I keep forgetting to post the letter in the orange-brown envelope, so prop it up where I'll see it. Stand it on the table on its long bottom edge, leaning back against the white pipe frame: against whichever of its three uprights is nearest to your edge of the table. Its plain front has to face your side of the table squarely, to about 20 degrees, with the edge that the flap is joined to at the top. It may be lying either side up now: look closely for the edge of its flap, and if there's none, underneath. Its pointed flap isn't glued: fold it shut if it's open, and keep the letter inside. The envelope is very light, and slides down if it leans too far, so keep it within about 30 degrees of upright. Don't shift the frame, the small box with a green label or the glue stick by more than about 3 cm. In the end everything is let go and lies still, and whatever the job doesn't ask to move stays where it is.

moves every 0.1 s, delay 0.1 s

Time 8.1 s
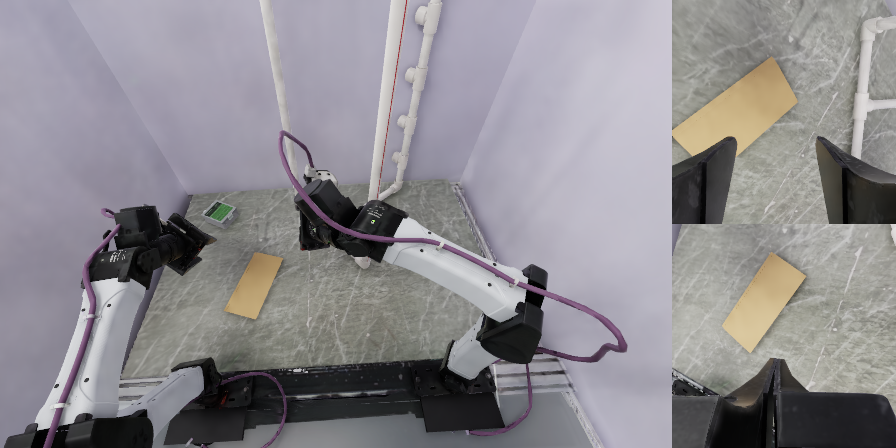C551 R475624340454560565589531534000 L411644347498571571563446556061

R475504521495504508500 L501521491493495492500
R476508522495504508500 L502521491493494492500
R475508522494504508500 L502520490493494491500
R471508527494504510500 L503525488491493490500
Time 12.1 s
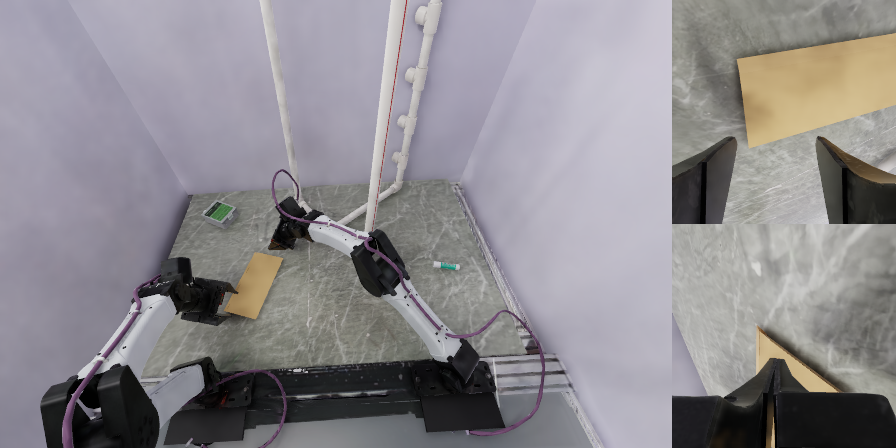C551 R439690381441574532575565490000 L417689329513592537519461590061

R498496505
R498496505
R498496504
R498496503
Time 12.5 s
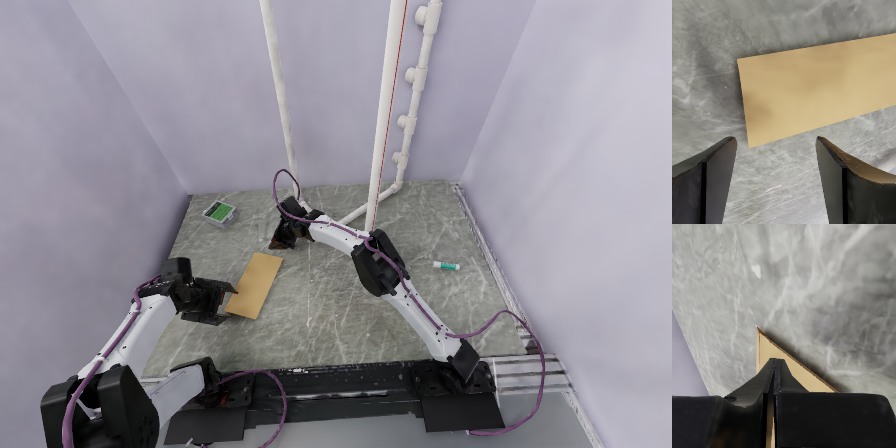C551 R439690382440573532575566490000 L417689328513592537519461590061

R498495502
R498495501
R499497501
hold
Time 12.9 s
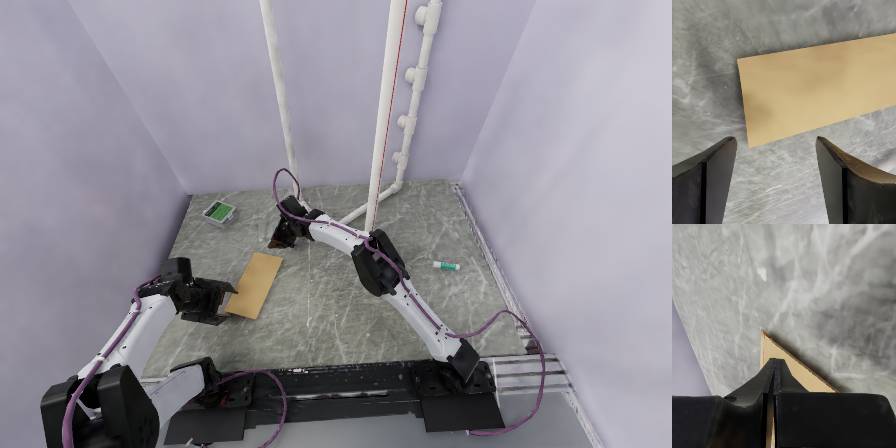C551 R439689382439572532574567490000 L417689328513592537519461590061

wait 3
R500503498 L501504501
R499506498 L502508501
R499508497 L503511502
R499511495 L504511503
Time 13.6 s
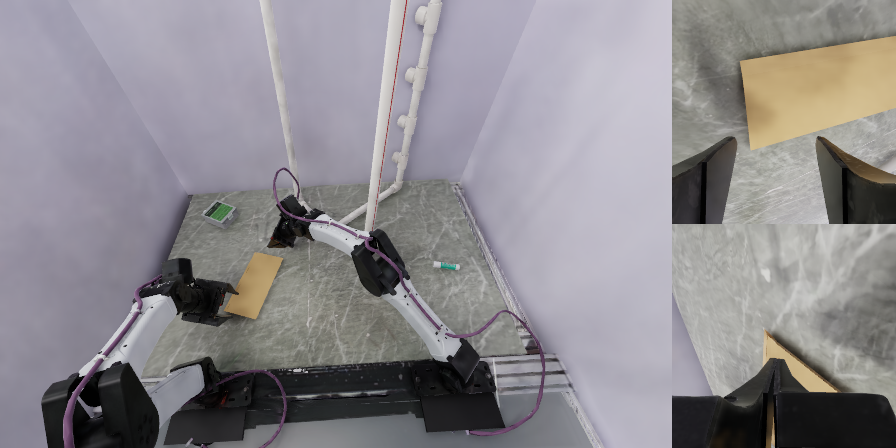C551 R439689382439572533573567491000 L417691328513592536518462591061

R500517495 L503511505
R501523494 L502512505
R502521494 L502509505
R502522494 L502507505
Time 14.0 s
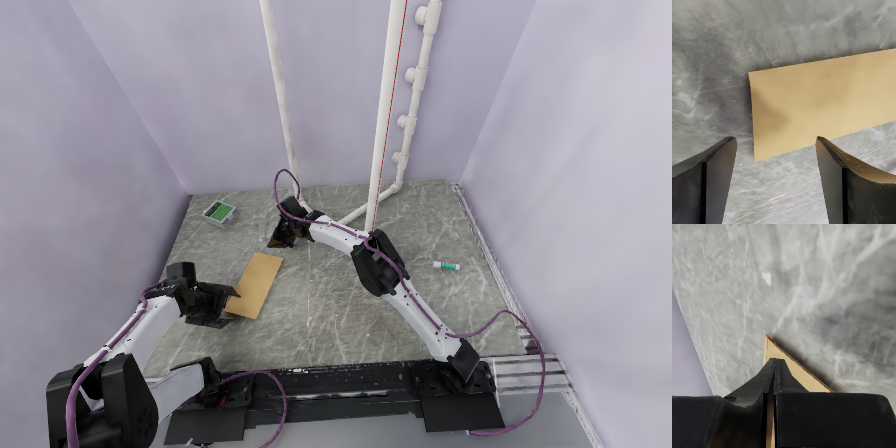C551 R438690383438571534573568491000 L418695328513592536517462591061

R502522494 L502506505
R502522494 L502506504
R502523494498500498500 L502507503
R502524494498500498500 L502507504
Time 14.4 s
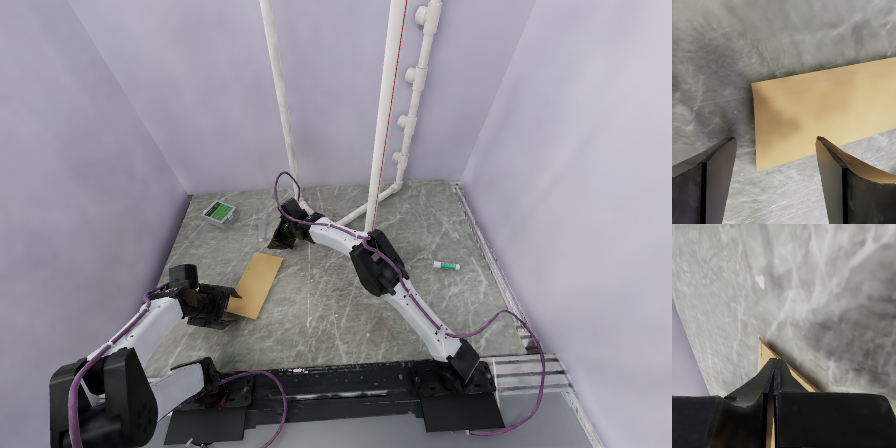C551 R438692383437570534572569491000 L418698328513592536517462591061

R502524494498500497500 L502506504
R502521493498500497500 L502504504
R503518493498500497500 L502502503
R503514494 L502502502
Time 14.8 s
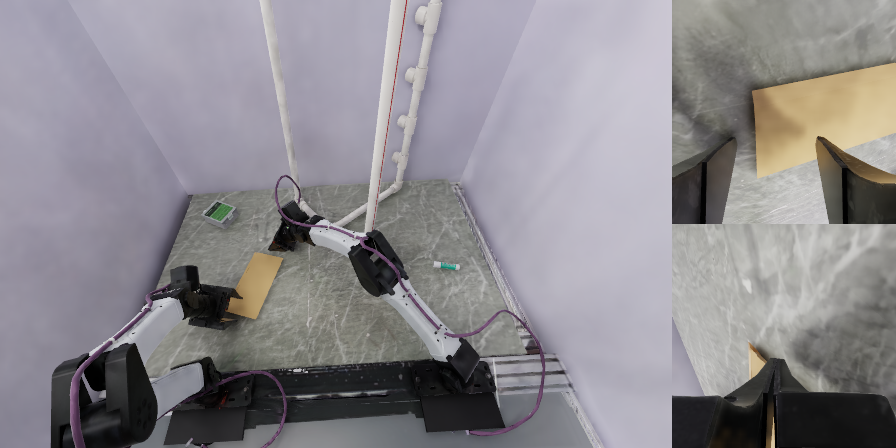C551 R438695383438571534572568491000 L418699329513592537517461591061

R503512495 L502502502
R503512494 L502503502
R503512494 L502502502
R503511495 L502503501
